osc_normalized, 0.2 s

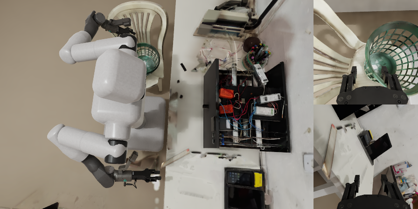R 177 -349 100, 99 5 -12, 13 -42 90, 45. L -42 509 -3, 73 4 -69, 1 -100 -5, 52. Camera 160 -211 1193, -1 22 -98, 100 6 0

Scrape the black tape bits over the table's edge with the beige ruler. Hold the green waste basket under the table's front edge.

[-0.012, 0.031, -0.043, -0.055, -0.010, -0.010, -0.23, 0.033, 0.002, -0.038, 0.000, 0.000, 0.000, -0.43]
